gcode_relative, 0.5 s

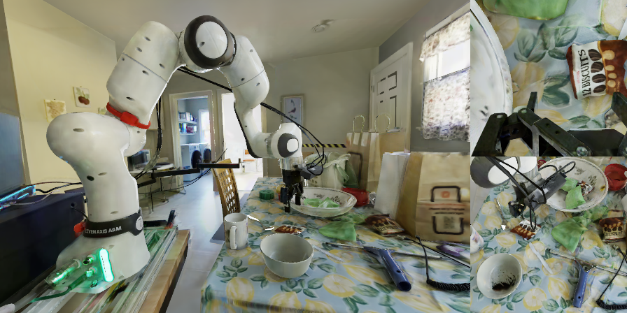R 552 251 79, 3 2 -100, -72 -69 -3, 88. Camera 292 -484 377, 5 99 -9, 100 -5 -5

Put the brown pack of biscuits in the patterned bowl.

G91 G1 X-26.7 Y-9.1 Z-20.2 A-0.5 B1.0 C6.6 S87.8
